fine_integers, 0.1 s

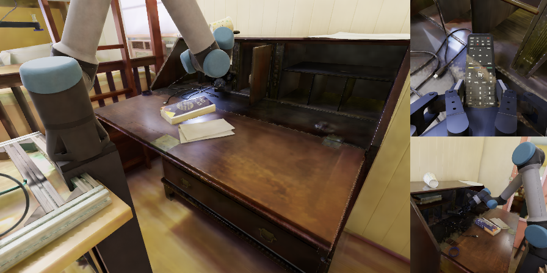R 634 26 64, 51 49 -71, 69 -72 0, 46. Camera -101 -588 297, 63 61 -48, 69 -73 -3
63358,2636,6381,-24722,-9901,-10261,4644

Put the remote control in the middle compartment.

60435,573,7385,-26590,-6639,-11003,643
